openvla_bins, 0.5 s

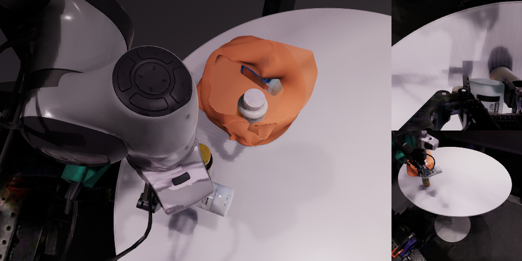R -50 79 705, -3 36 93, 31 -88 35, 43. Camera 801, 0 -41 -91

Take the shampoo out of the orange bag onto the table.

116 167 150 130 126 158 8
